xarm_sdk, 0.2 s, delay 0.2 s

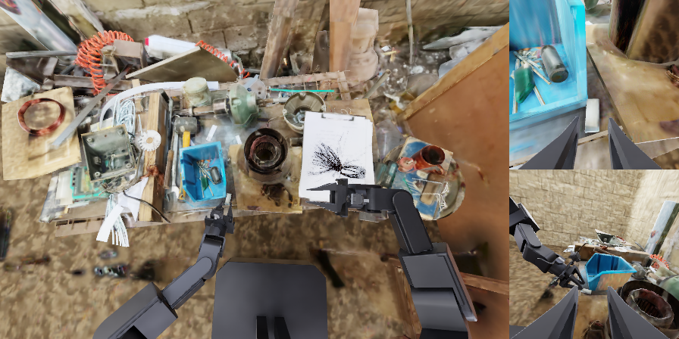R 469 -50 254, 0 100 -2, 98 0 17, 29. L 455 207 32, 87 -15 -47, -17 -99 0, 30. Camera 374 99 885, 25 1 -97, 4 -100 0
right.set_servo_cartesian([468.7, -49.7, 254.5, 96.7, -79.9, 173.2])
right.set_gripper_position(250)
left.set_servo_cartesian([454.8, 207.2, 32.1, -179.9, -61.7, -9.8])
left.set_gripper_position(251)

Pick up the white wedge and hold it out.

right.set_gripper_position(255)
left.set_servo_cartesian([462.8, 207.7, 23.1, -179.6, -64.6, -8.5])
left.set_gripper_position(263)
